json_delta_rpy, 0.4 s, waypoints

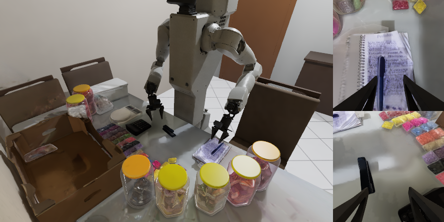R 313 -42 100, 39 64 -67, 87 -48 4, 69. L 215 348 80, 63 -5 -77, -8 -100 0, 47. Camera 1000 658 828, -62 -55 -57, -67 75 0

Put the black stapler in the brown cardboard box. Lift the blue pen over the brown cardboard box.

{"right": {"position": {"x": -35.3, "y": 62.0, "z": -16.2}, "rotation": {"roll": -4.4, "pitch": 5.5, "yaw": 19.6}, "grip": 0.71}, "left": {"position": {"x": -59.9, "y": 24.7, "z": -18.1}, "rotation": {"roll": 0.0, "pitch": 7.4, "yaw": -0.2}, "grip": 0.44}}
